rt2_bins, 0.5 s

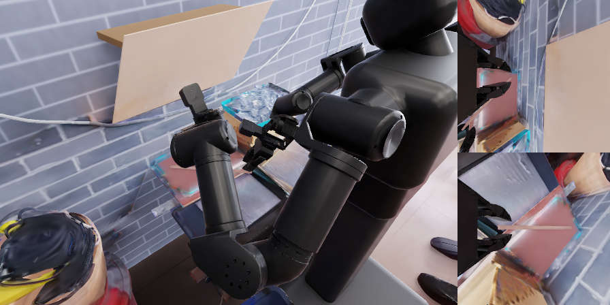R 390 99 50, 41 28 -87, 70 -70 11, 33. L 457 317 263, 81 1 -59, 0 -100 -2, 25. Camera -158 635 815, 57 -47 -68, -64 -77 0

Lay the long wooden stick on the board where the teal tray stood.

0 110 135 189 128 128 128 164 128 128 128 128 128 128 185
